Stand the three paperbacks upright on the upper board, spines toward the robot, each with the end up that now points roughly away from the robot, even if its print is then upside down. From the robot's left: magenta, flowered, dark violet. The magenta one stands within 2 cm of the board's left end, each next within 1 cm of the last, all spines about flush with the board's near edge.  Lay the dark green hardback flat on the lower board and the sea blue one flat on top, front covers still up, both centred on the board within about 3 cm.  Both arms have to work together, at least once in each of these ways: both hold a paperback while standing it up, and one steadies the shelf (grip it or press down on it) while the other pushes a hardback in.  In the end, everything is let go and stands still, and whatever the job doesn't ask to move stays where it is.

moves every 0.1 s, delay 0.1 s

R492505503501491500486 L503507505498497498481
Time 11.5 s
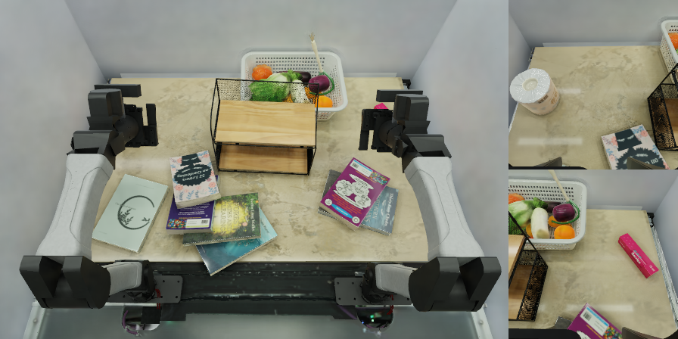C561 R584687372503568574600498498074 L431683375500565576600501499075

R485510506502483499486 L505515511496494496481
R474531504500470498500 L514536521490491494494
R465555498495460497500 L522556529483488492507
R459576491490453495500 L529571532478486492500
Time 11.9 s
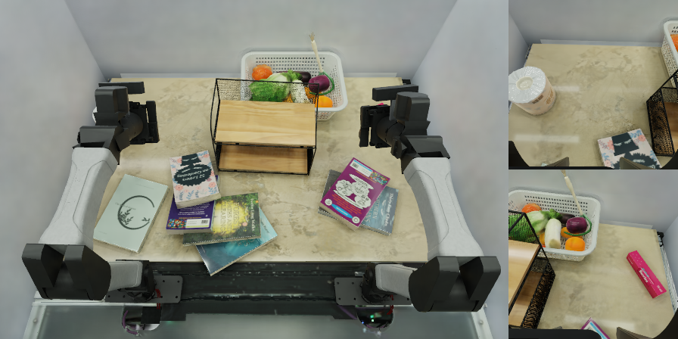C561 R581686377492561579599496513061 L434688379500568573600497502056

R456583489489449495500 L531574533476485492500
R456585488489450496500 L530571534478484492500
R456583486489452497500 L530569534478484492500
R465568485490463499500 L525562528481486494500
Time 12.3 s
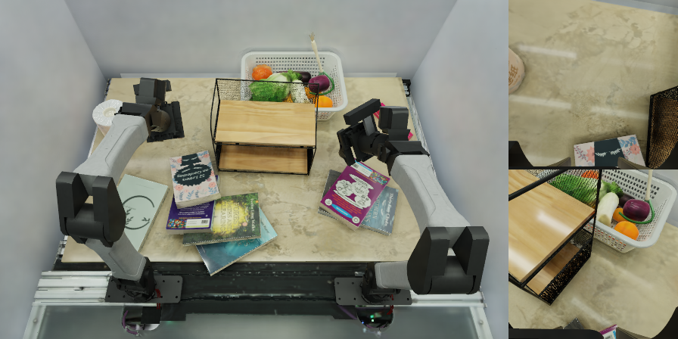C561 R568710377460569560579494560060 L445714393499586550598491516054

R474554484491473500500 L521554524485489496500
R484536486493483501500 L513535513490492497500
R490526487494490501500 L507521507495495499500
R493521487494494501500 L504511501497497499500
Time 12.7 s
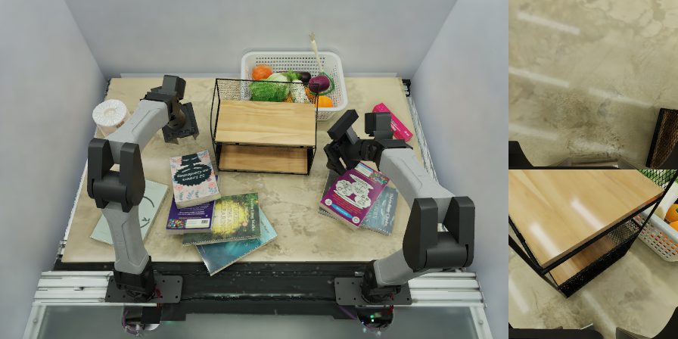C561 R563718376450571549566495575060 L450726399499591541597490524054

R495520487494496501500 L503509499497498500500
R495520487494497501500 L502511498496498500500
R496520487494497501500 L502512497496498500500
R496518489494498500500 L502513496496499500500
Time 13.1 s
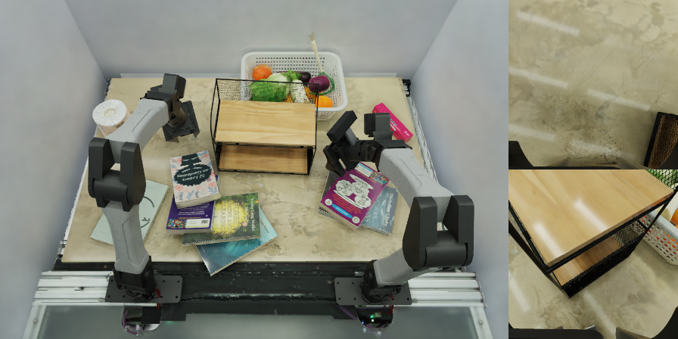C561 R562720375448572546564497577060 L450725401499591542596489526054

R498512493496499500500 L501514495495499501500
R499506496 L501512495496499501500
R500502498 L501508497
L501502499
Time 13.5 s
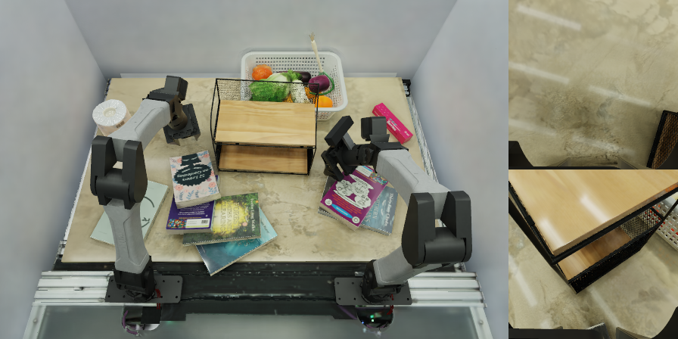C561 R562723373447573543563500578060 L451728399499592538596490527054

hold
hold
hold
hold
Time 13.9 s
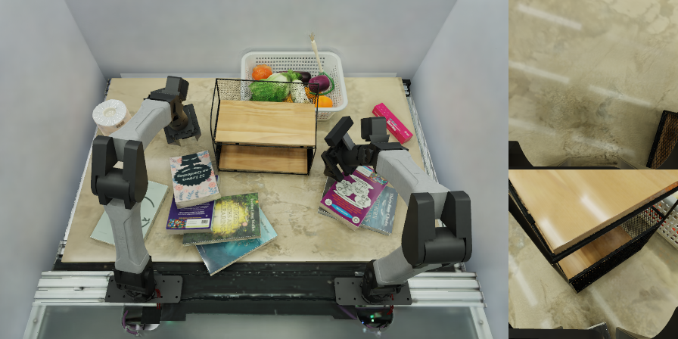C561 R562723373447573543563500578060 L451728399498592538596491527054

R501503503501500500500 L500504502501500500500
R501507505503500500500 L501508504502500499500
R503518502 L501521501
R505529496 L501534493
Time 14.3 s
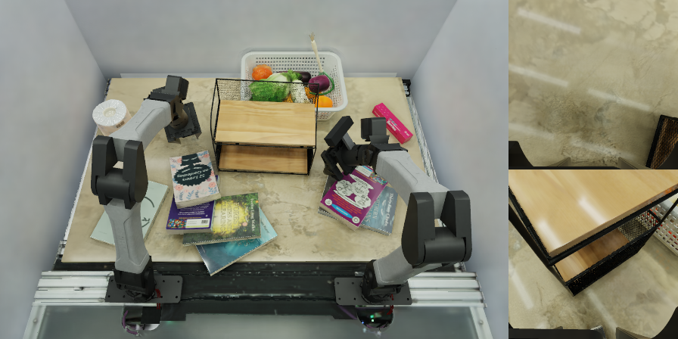C561 R562724374447571546563497578060 L451728402498591542596489527054

R511531488496503500500 L501537480495500501500
R516526484495506500500 L502533474494500501500
R525513484497511500500 L505518468495500501500
R532503484499515500500 L507504465
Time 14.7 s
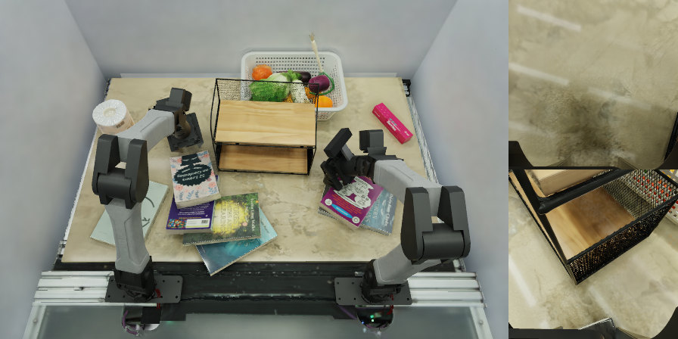C561 R563733370447572545564499577060 L452740396497593538596492527054

R540500479498519499500 L509489464
R544502476497522499500 L511485457
R545504476496523498500 L513485457499499497500
R545505474496523498500 L514485457499499497500
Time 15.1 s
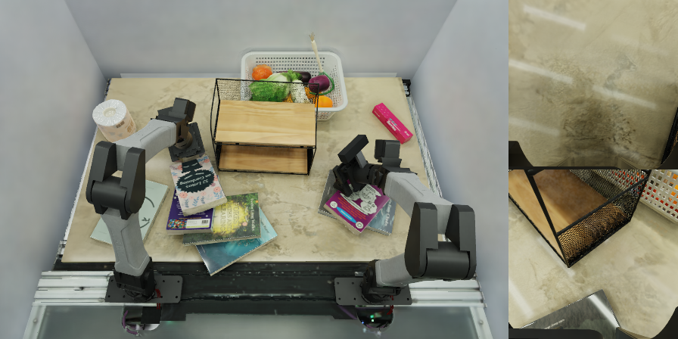C561 R572732365451570553573500568060 L454737388495592539596493528054

R545507473495524497500 L514487456498500498500
R546508472495524497500 L513488455498500498500
R541509474493522497500 L512490453497500498500
R536511475492520497500 L511491452497500498500
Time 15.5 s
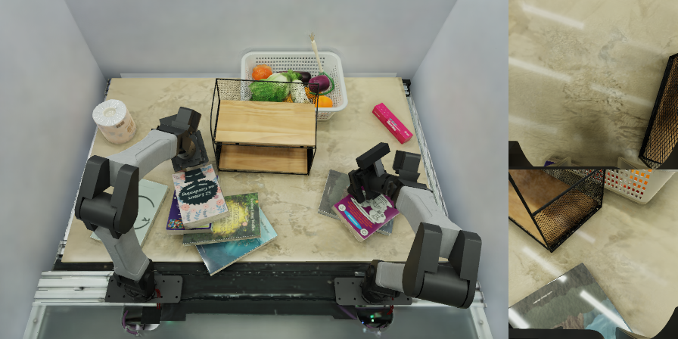C561 R582730360460568562584500554060 L458732376496592540596492528054

R524506478491515498500 L511492453497500498500
R516500480489511498500 L511494453497500498500
R515489474487509501500 L510495457496502498500
R518478469487508505500 L509497461494503498500
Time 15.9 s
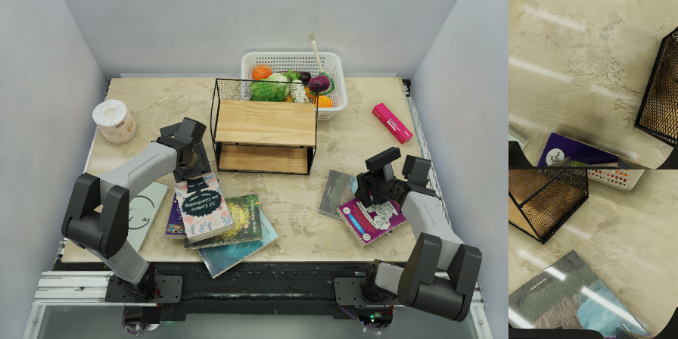C561 R586729354464571560588504547060 L460728367494590542595492529054

R525469459490514512500 L504492475493504498500
R528462454495518517500 L499486486493504498500
R525454461504524520500 L496474500495505497500
R523446474513527519500 L496464515498504495500
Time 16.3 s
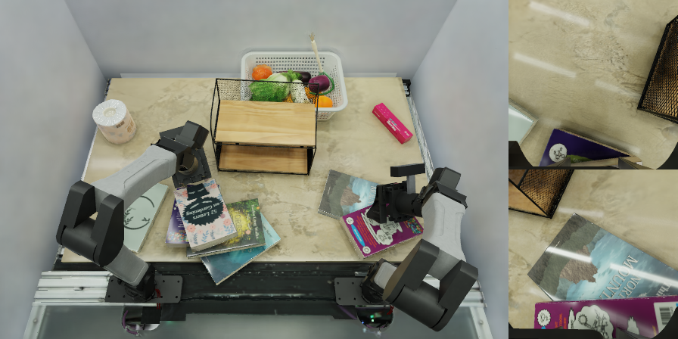C561 R591724334460577549592533523060 L460725361492592537595496530055

R521446486518530518500 L496467520502503495500
R521451492519532517500 L496473522504502496500
R524459498518533516500 L497487509501503497500
R527465500516535515500 L498494504500502498500
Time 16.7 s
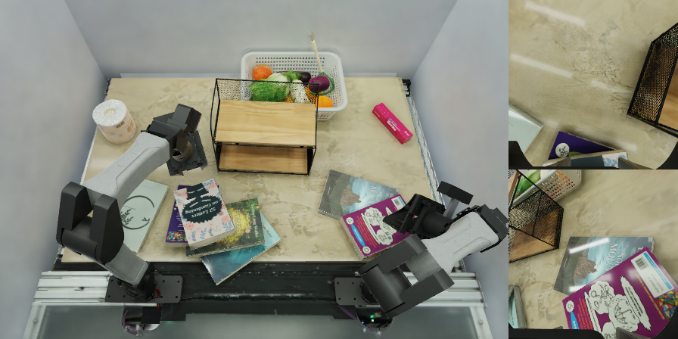C561 R595712325464561570582557492060 L459716366496592539596492529055

R532476501513535516500 L499497501499502498500
R534485499510535520500 L500497501
R534500497507535526500 L500497501
R532512496505535530500 L500496502
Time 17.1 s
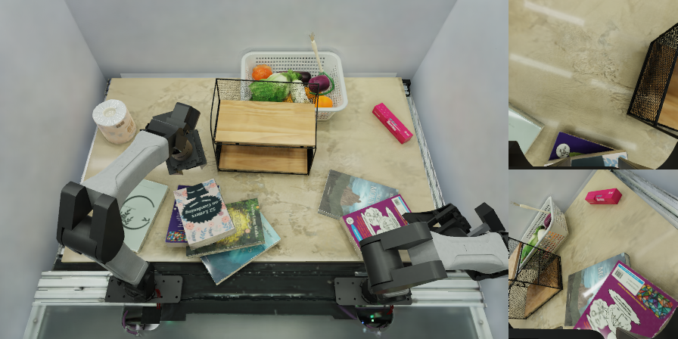C561 R605707323485547587562573471060 L459715366496592538596492528055

R525527495503532535500 L500497502
R520535496502529538500 L500498501
R510541498501522533500
R503541499501516527500
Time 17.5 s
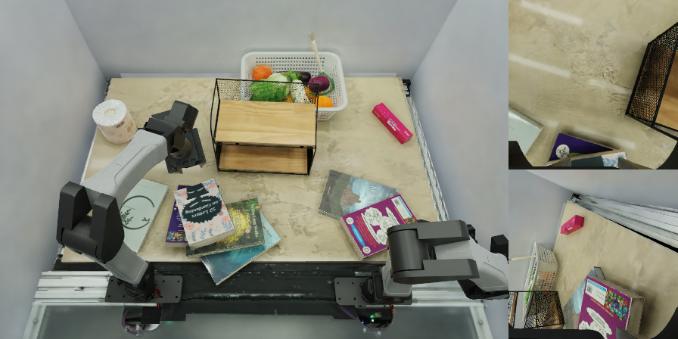C561 R615719322501543590528586458060 L459715367498592538596491527055

R496533501501510521500
R494527501501507516500
R495515500501504511500
R497507500501503508500
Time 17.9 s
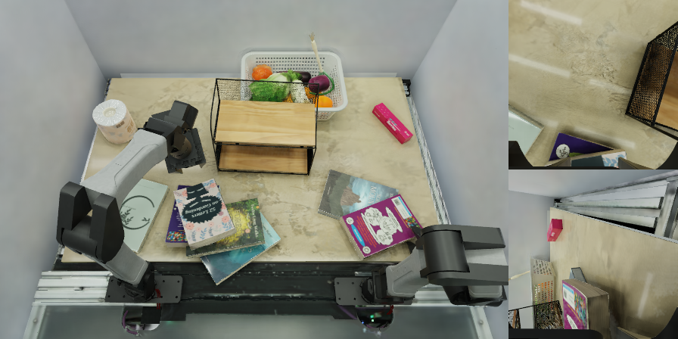C561 R613731322500543590506590457060 L459715367498592538596491527055

R501502499500503503500
R503500499
R503499499
R504498499
